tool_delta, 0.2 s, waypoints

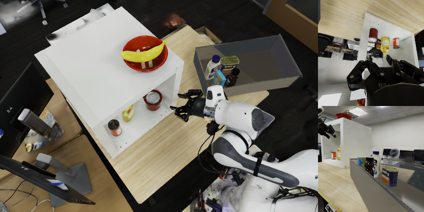R 77 816 436, -67 57 48, -52 11 -85, 60. Camera 1078, 1 89 45, 100 -1 0

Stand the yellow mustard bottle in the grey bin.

R473564541500495512501
